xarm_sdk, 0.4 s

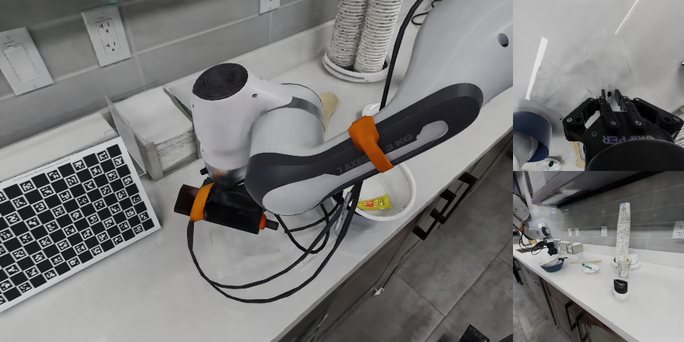R 591 382 22, 7 -10 -99, 82 57 0, 28. Camera 262 607 590, 52 -43 -74, -62 -79 2
arm.set_servo_cartesian([591.4, 382.3, 22.1, -179.8, 7.1, 125.1])
arm.set_gripper_position(267)

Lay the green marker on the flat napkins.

arm.set_servo_cartesian([595.6, 356.9, 78.0, -179.6, 6.9, 123.0])
arm.set_gripper_position(265)
